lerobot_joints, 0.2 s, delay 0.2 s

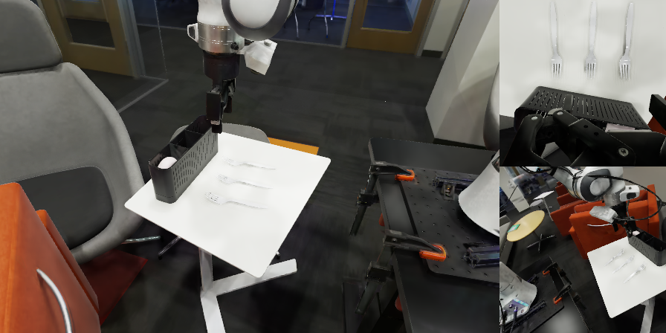R joints -20 22 9 -123 -8 147 -6, 568 -108 188, 2 -2 -100, 0 100 -2, 88. Camera 403 480 532, 13 -78 -61, -98 -18 2
{"j1.pos": -20.5, "j2.pos": 22.3, "j3.pos": 9.4, "j4.pos": -122.9, "j5.pos": -8.2, "j6.pos": 146.6, "j7.pos": -6.0, "grip.pos": 100}

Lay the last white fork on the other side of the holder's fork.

{"j1.pos": -21.6, "j2.pos": 21.5, "j3.pos": 10.8, "j4.pos": -123.1, "j5.pos": -6.4, "j6.pos": 144.4, "j7.pos": -7.0, "grip.pos": 100}
